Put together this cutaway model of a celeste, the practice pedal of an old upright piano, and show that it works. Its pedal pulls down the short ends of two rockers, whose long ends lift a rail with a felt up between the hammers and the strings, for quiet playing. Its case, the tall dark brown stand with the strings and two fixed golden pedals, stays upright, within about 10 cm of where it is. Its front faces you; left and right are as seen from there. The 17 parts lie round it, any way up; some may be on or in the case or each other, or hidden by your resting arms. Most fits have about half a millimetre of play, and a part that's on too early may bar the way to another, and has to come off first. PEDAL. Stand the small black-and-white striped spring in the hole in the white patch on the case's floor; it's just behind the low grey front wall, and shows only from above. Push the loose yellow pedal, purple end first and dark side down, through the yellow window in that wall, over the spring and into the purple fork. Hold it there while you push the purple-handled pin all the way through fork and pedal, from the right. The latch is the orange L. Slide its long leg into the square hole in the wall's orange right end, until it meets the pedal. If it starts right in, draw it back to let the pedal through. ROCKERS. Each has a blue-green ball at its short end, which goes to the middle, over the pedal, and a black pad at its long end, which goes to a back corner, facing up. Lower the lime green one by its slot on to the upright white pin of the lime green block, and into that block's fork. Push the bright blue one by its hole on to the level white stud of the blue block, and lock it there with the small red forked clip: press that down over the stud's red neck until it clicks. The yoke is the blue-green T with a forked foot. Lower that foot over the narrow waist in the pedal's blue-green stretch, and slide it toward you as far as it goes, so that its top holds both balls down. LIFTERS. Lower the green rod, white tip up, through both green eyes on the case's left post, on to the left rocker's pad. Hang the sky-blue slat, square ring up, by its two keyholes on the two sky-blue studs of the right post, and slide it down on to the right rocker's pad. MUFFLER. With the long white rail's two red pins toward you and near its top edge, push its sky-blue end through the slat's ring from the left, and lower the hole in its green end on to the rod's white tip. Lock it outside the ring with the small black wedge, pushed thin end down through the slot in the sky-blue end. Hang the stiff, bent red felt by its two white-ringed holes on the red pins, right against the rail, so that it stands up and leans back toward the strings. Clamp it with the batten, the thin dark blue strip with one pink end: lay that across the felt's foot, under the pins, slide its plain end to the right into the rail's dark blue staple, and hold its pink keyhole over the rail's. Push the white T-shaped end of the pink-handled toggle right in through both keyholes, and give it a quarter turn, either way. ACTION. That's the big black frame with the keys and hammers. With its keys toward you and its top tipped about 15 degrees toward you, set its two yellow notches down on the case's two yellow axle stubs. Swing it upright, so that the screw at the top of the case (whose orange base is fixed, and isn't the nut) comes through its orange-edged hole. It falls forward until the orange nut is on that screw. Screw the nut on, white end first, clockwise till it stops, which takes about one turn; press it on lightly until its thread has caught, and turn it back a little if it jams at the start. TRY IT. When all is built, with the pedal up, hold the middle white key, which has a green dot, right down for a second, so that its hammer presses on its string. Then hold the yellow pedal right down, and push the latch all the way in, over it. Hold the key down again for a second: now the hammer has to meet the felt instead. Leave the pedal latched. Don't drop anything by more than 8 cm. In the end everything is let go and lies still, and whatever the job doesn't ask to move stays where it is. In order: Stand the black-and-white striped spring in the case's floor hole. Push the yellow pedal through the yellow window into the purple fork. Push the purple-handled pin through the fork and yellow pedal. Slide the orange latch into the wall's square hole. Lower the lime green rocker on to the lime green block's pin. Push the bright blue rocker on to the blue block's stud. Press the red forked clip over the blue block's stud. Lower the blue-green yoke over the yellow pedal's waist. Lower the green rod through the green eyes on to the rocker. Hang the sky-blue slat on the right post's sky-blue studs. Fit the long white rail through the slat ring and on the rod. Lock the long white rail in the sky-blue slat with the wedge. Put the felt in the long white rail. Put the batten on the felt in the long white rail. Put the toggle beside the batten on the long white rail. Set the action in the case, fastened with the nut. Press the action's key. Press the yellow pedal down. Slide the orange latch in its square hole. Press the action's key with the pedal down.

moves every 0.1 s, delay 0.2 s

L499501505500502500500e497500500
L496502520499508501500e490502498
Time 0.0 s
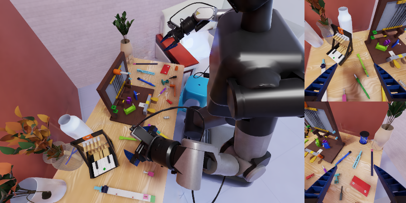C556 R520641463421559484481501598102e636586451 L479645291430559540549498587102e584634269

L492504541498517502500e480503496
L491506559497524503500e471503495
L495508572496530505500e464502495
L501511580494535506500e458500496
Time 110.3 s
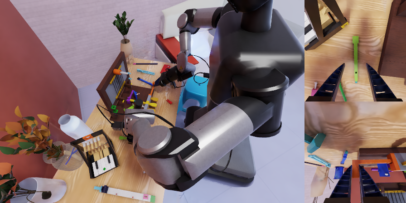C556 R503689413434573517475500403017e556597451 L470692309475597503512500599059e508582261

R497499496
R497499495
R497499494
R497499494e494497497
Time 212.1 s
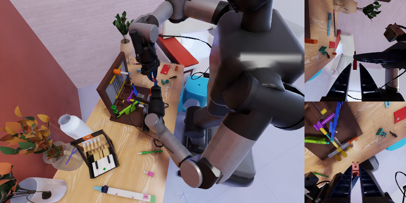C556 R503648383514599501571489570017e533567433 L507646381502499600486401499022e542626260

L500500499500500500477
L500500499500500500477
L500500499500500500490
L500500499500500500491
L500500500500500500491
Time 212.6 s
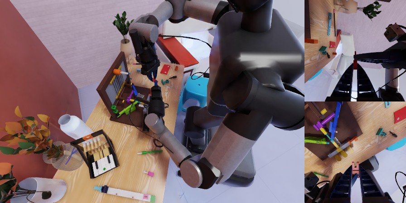C556 R503648383514599501571489570017e533567433 L508647381502499600486401499009e542626260

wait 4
R500500500500500500514
R500500500500500500510
R500500500500500500507
hold
hold
hold
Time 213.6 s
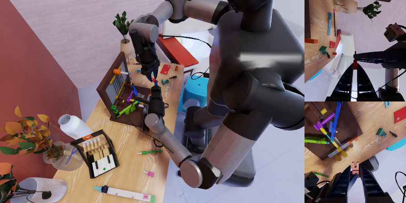C556 R503648383514599501571489570026e533567433 L508647381502499600486401499009e542626260

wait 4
R498489500e500493499
R495467499e499481497
R493460499e499477496
R493476498e500486498
R497493500
hold
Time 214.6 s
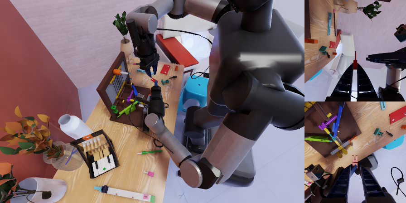C556 R503638383515599501571488570026e532562432 L508647381502499600486401499009e542626260

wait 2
R501497505 L497499500500499498491
R501494510 L493498500499499496491
R501493513 L491497500499498496491
R500493512 L492496501499498497491
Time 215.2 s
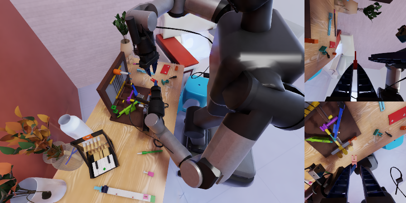C556 R502636385514599502571489570026e533561433 L507647381501499600483401499009e542626260

R501493513e506488508 L493496501499498496491
R501494513e507487508 L493496501498499496491
R500494514 L493497500498499496491
R500496508 L495498500
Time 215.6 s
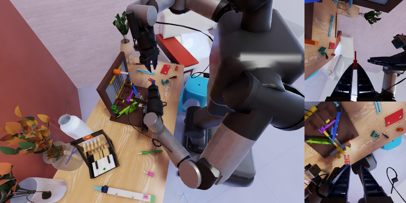C556 R502633390515599501571489570026e535558436 L503645381498501600477403501009e540625260

R501495509 L496498501499499497491
R501494511 L494498501499498496491
R500493513 L493497501499498496491
R500493512e507489506 L493497501499498495491
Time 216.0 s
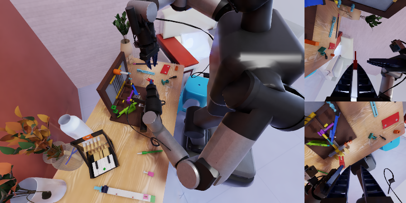C556 R502632394515599501571489570026e537556439 L501645381496503600472404502009e538623259

R501493512e507488505 L494497501498498496491
R500494514 L494497501498499496491
R500494513 L494497501499499496491
R501496509 L495498500
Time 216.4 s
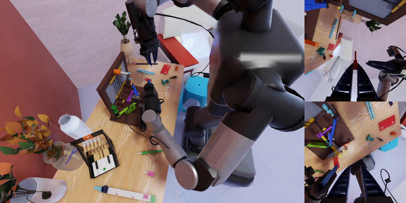C556 R503629400514599501571489570026e540552441 L497644381492505600465406502010e536622258

R500495509 L496499500499499497491
R501494511 L494498500498498496491
R500493513e507489504 L494497501498498496491
R500493513e507489504 L494497501499498496491
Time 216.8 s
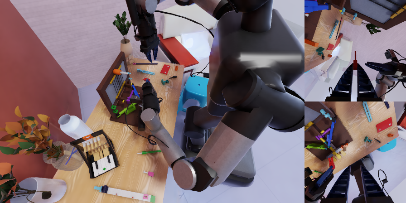C556 R503627404515599502571488570026e542551444 L495643381490507599460408503010e534620258

R499493514 L494498501499498496491
R500494513 L494498501499498496491
R500494513 L494497501498499496491
R500496509 L496498501499499497490
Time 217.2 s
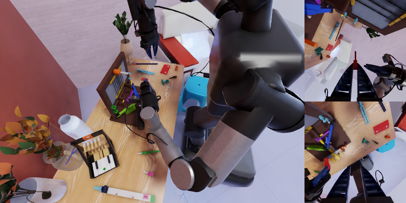C556 R503624410514599501571489570026e545548445 L492642381487510599454411503010e532618257

R500498504 L493498501498498495491
Re502492498 L489498501497496491491
Re501491498 L486496501497495491491
L493497501498497495491
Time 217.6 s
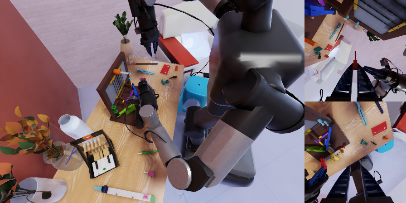C556 R503623413515599501571489570026e546548447 L489642382485514598446416503009e529615257

L493498501497497494491
L489499500496495489491
L489498500497496491491
L490499501496495490491
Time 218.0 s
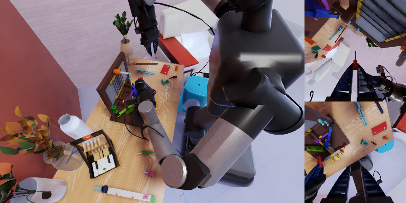C556 R503623413514599501571489570026e547546446 L485641382481518596438422503009e524610257

L488502501495492487491
L488501502495491486491
Re501493498 L491503502495492486491
Re501493497 L493505502495492486491
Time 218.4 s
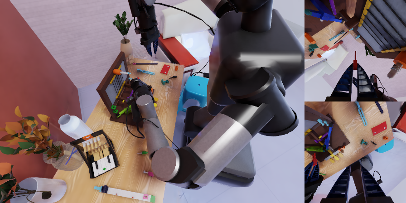C556 R503623413514599501571489570026e547546446 L479641382475528593425434499009e517600258

L493507502495491486491
L496508503494491486491
L498509504495491486491e482469522
L501511506496492487491e485473523
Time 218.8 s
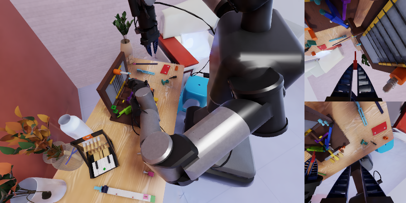C556 R503623413514599501571489570026e547544445 L476644382470540587412453491009e510590262

L501513505495493490491
L500511504496495492491
L500510503497496493491
L499513502497494493491
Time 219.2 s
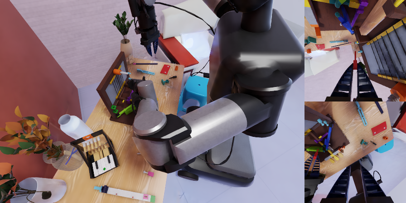C556 R503623413514599502571489570026e547544445 L475649384468552579406472481010e504580271

L500515503497494493491
L500513503498496494491
L499512502498496495491
Re501495498 L500513502498496495491
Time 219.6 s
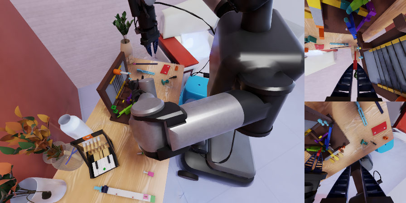C556 R503623413514599501571489570026e547544445 L475654385468558575405482474009e502577278

Re501494498 L500513503498497496491
L499513502498496496491
L499511502498496497491
L500510502498498497491
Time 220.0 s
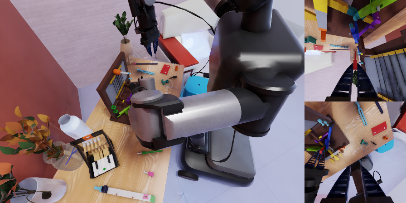C556 R503623413514599501571489570026e547543445 L475659386468562572406488468010e500576283

L499507501
L499506501499498499491
L500507501499498498491e499494513
L501507501499498498491e499493514
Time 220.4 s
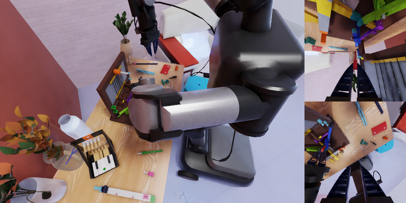C556 R503623413514599502571489570026e547543445 L475663387468565569407492465010e500575288

L499506501498499499491
L499506501
L499505501499499499491
L500505500499498498491
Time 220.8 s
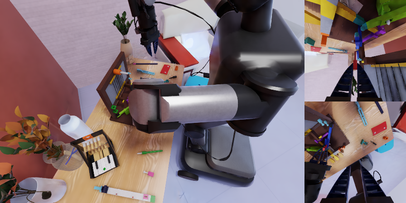C556 R503623413514599501571489570026e547543445 L475666387468567568407494462010e500573292

L501505500
L499504501500499499491
L499505501500499498491e500497509
L500505501499499498491e500496511
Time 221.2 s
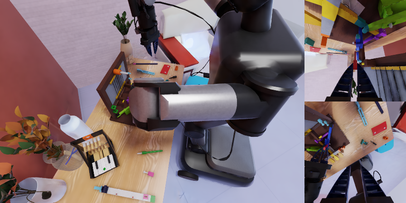C556 R503623413514599501571489570026e547543445 L475667387469568566408496461010e500574294

L499504500498500500491
L499504500499499499491
L500505501
L500506501500498499490
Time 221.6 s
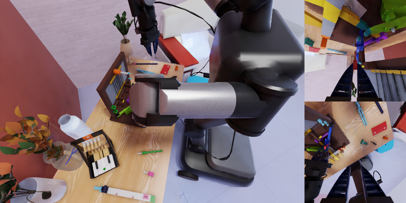C556 R503623413514599501571489570026e547543445 L475669388469569565409498459010e500573296

L501505500
L500502500e500496506
Le500495506
hold
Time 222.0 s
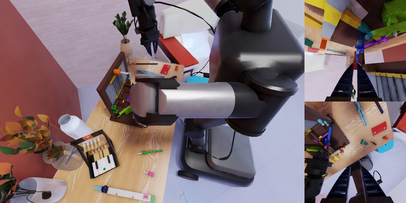C556 R503623413514599501571489570026e547543445 L475671388469570565410499457010e500574297

hold
hold
hold
hold
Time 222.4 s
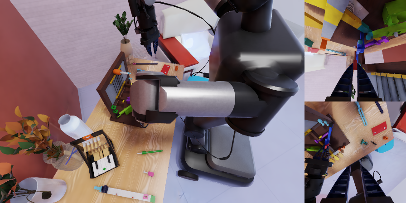C556 R503623413514599501571489570026e547543445 L475671388469570565410499457010e500574298

hold
L500502500499500499491
L500504500
L500505500
L500505499
L501505500
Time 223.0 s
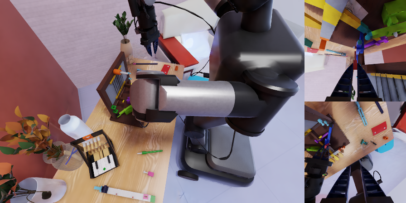C556 R503623413514599501571489570026e547543445 L475672388469570564410499457010e500574299

L501504500
L500503500
hold
hold
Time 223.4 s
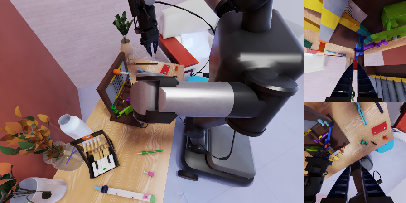C556 R503623413514599501571489570026e547543445 L474673388469570564410499457010e500575298

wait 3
L500501500
L500503500
L500504500
L500503500
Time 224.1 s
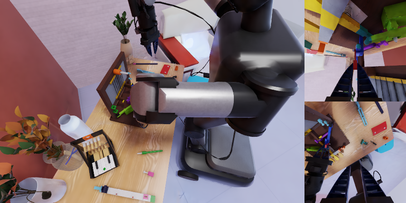C556 R503623413514599501571489570026e547543445 L474674388469570564410500457010e500576298

L500502500
L500502500
L500503500
L500503500
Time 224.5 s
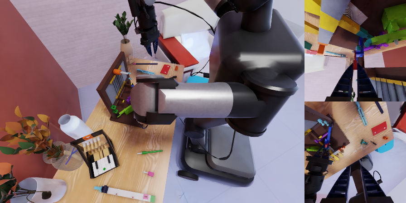C556 R503623413514599501571489570026e547543445 L474675388469570564410500457010e500577298

hold
hold
hold
hold
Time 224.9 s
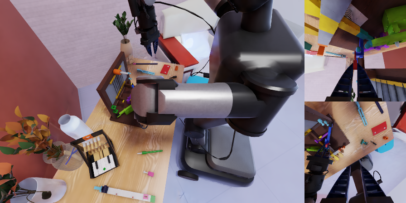C556 R503623413514599501571489570026e547543445 L474676388469570564410500457010e500578298

L500502500
L500504500
L500503500
L500503500
L500503500
L500502500
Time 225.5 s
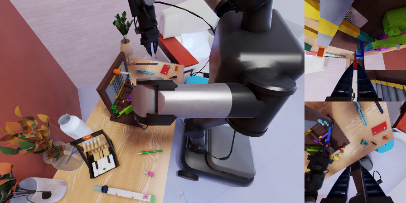C556 R503623413514599501571489570026e547543445 L474677388469570564410500457010e500579298

L500503500
L500504500
L500503499
hold
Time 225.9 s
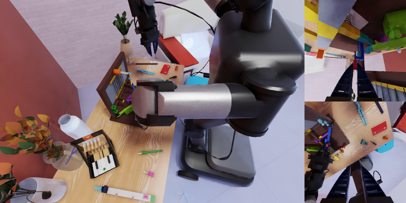C556 R503623413514599501571489570026e547543445 L474678388469570564410500457010e500580298

hold
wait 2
L500501499500501500514
L500501499500501500508
L500501499500500500505
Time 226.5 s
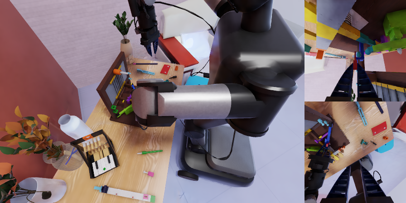C556 R503623413514599501571489570026e547543445 L474678388469570564409499458010e501580298

hold
hold
hold
hold
